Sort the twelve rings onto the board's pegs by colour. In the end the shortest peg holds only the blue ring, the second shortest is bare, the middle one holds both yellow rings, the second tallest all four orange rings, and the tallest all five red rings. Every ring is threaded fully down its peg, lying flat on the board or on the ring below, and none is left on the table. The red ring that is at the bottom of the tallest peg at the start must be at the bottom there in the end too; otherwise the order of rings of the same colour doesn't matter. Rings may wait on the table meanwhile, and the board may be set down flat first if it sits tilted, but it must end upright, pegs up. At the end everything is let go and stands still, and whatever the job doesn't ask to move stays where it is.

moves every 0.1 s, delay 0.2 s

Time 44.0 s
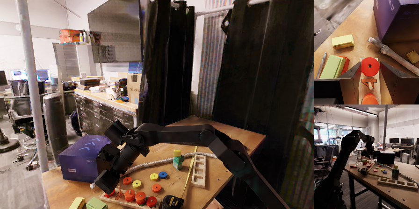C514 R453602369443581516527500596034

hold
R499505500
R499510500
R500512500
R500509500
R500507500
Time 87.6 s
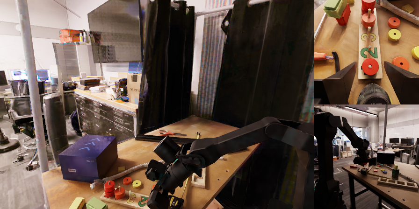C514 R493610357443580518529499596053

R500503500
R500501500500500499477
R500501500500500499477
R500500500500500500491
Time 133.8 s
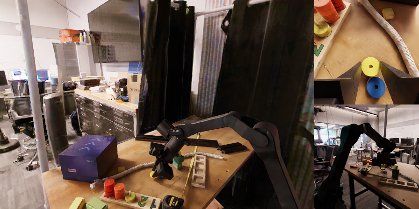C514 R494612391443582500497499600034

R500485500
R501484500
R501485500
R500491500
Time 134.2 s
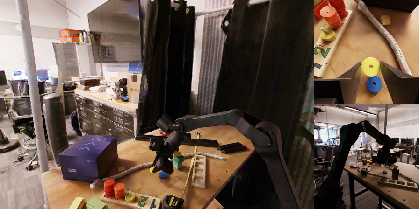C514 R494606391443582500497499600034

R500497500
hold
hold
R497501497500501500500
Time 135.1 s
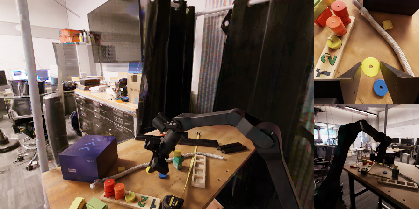C514 R489604386446584503504499600034

R471499459500513501500
R475498461500512502500
R482498468500510502500
R490498480499507502500
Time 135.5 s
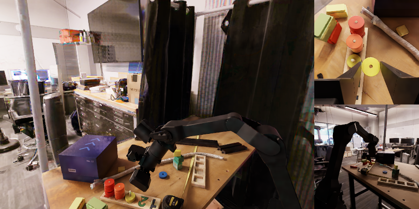C514 R477604370448584512521499598034

R496500492
R499499499
hold
hold
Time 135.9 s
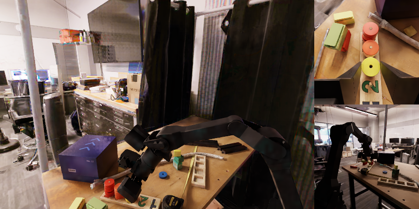C514 R473604363447583516529500596034

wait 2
R501501500
R501504501
R501503501
R500502500
R500502500
hold
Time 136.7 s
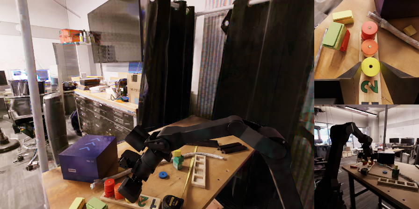C514 R473604363447583516529500596034

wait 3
R500500499
hold
R500502500
R499504500
R500504500
R500504500
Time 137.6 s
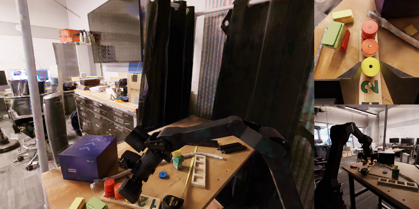C514 R473605363447583516529500596034

R500504500
R499503500
R500502500
hold
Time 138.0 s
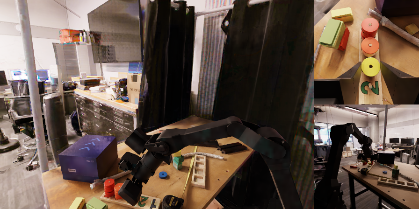C514 R473607363447583516529500596034

hold
hold
hold
R499504500
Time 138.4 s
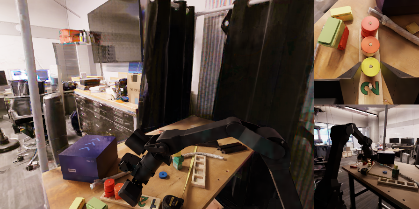C514 R473607363447583516529500596034

R499509499
R499507500
R500504500
hold
R500501499500499500519
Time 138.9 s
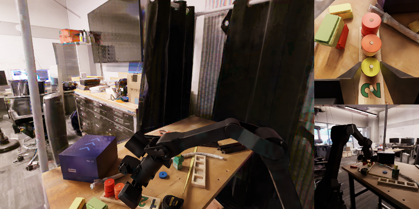C514 R473609363447583516529500596034

R500500500500499500519
R500494500500500500510
R500488500
R500485500
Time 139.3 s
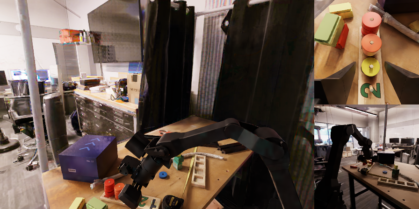C514 R473610363447583516528499596054

R500488500
R500489499
R500487499
R500485500
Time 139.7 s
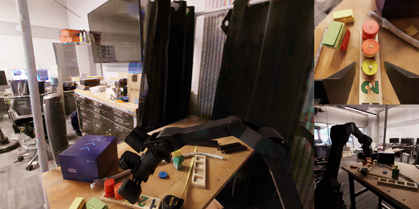C514 R473605363447583516528500596053

R500489500
R500495499
hold
hold
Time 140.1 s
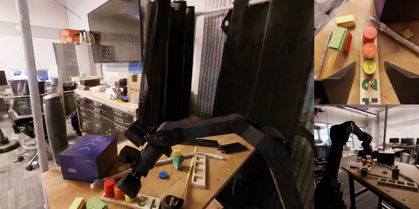C514 R473600363447583516528500596053

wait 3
R503502505500503500500
R510507517500511500500
R520513532499522499500
R531518543499531499500
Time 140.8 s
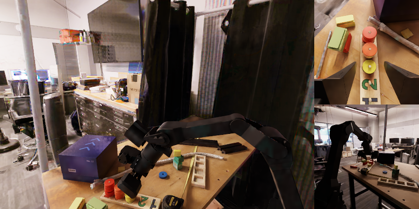C514 R473600364448583517531500595053

R539520549500537500500
R545520549501539501500
R548517546502538503500
R546515538503534503500
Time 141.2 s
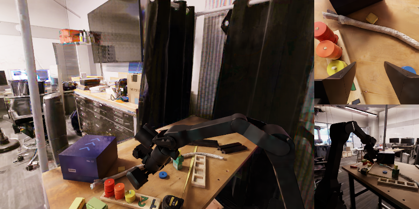C514 R486607381460583538568499573053

R537512528503527503500
R524507517502517502500
R510502507501507501500
R502501501
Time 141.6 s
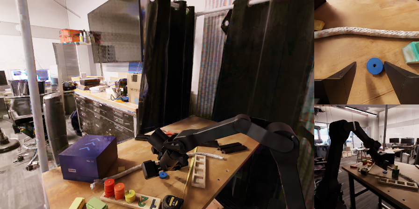C514 R503612394478580555593500538053

hold
hold
hold
hold
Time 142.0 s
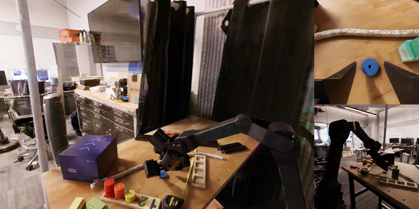C514 R504612395479580557594500534053

R500503500
R500506499
R500508499
R500509500
R500507500
R500503501
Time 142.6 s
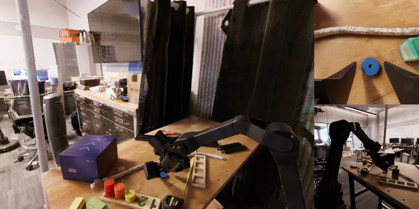C514 R504614395479580557594500535053

R500502500
R500501500500500500477
R500501500500500500477
R500500500500500500491
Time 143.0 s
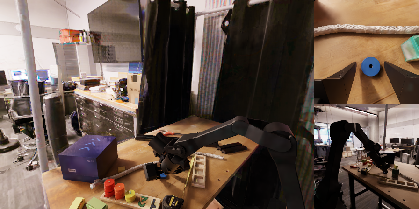C514 R504616395479580557594500535046

hold
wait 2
R500494500500500500506
R500488500
R501486500
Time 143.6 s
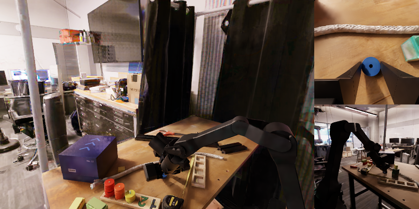C514 R504616395479580557594500535034

R500486500
R500486500
R501486500
R501492499
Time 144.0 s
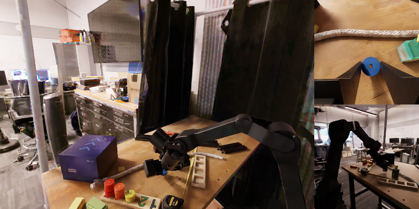C514 R504611395480580557594500535034

R500498500
R500500501
hold
R498500497499497500500
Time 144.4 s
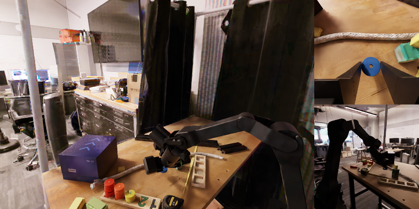C514 R504608395479580557594500535034

R492501485498489499500
R486503471498479498500
R481503457498470498500
R480503449498464498500
R482502444499461499500
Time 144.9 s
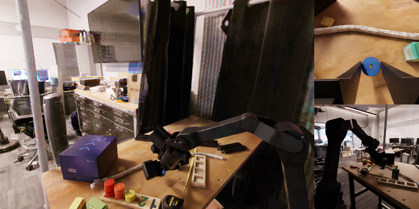C514 R501609387470581550585499552034

R485500444501461501500
R490500449502465502500
R493499460502472502500
R497499475501483501500
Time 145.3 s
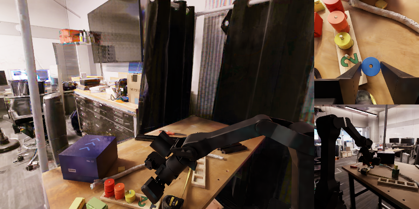C514 R494609366450582527547500588034

R499500490500493500500
hold
hold
hold
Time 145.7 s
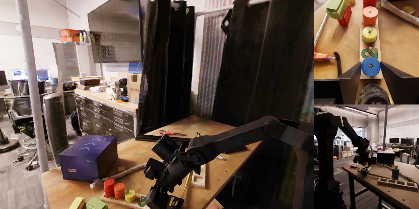C514 R492609357444581517528500596034

hold
R500501500
R501504500
R502505500
R501503500
R501502500
hold
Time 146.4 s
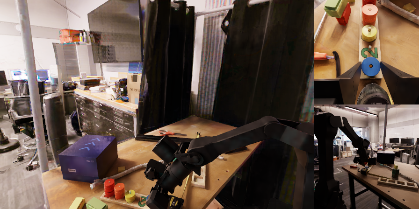C514 R492610357444581517528500596034

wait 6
R499501500
R499503500
R499504500
R500505500
